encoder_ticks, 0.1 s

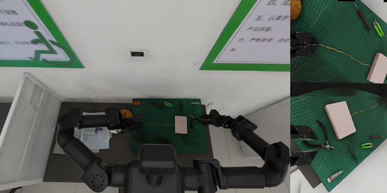R joints -1 -104 39 -107 -55 3 36, 373 -405 53, 24 44 -87, 88 -48 0, 29. L joints -106 53 -132 -128 86 34 11, 324 82 23, 16 -39 -91, -92 -38 0, 0. Camera 71 45 1221, 39 0 -92, 2 -100 1
2036,862,2488,836,1422,2077,2454,29,846,2649,547,586,3026,2436,2173,0

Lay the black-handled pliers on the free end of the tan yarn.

2036,862,2488,836,1422,2077,2454,28,847,2649,550,586,3027,2436,2175,0
